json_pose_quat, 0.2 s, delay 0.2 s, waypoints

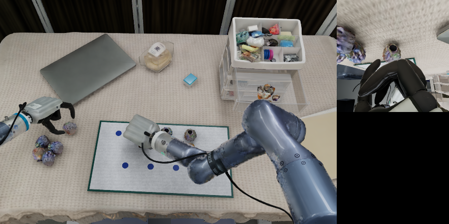R 371 71 20, -9 5 -99, 47 88 1, 12, tips -14 100 107, -30 117 132, -30 80 81, -46 82 72, -61 84 62. L 424 314 39, -25 -65 -72, 93 -37 1, 52, tips 24 92 119, 42 137 132, 35 83 74, 52 79 71, 66 78 58. Camera 9 -4 871, 49 -1 -87, 0 -100 1
{"right": {"position": [0.371, 0.071, 0.020], "rotation": [0.050, -0.243, -0.969, -0.015], "gripper": 0.012, "thumb": [-0.014, 0.100, 0.107], "index": [-0.030, 0.117, 0.132], "middle": [-0.030, 0.080, 0.081], "ring": [-0.046, 0.082, 0.072], "little": [-0.061, 0.084, 0.062]}, "left": {"position": [0.424, 0.314, 0.039], "rotation": [0.213, 0.769, 0.518, -0.309], "gripper": 0.052, "thumb": [0.024, 0.092, 0.119], "index": [0.042, 0.137, 0.132], "middle": [0.035, 0.083, 0.074], "ring": [0.052, 0.079, 0.071], "little": [0.066, 0.078, 0.058]}}

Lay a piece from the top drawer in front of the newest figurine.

{"right": {"position": [0.370, 0.070, 0.014], "gripper": 0.033, "thumb": [-0.016, 0.097, 0.112], "index": [-0.031, 0.123, 0.134]}, "left": {"position": [0.421, 0.313, 0.016], "rotation": [0.211, 0.768, 0.519, -0.312], "gripper": 0.039, "thumb": [0.024, 0.093, 0.118], "index": [0.042, 0.136, 0.132]}}
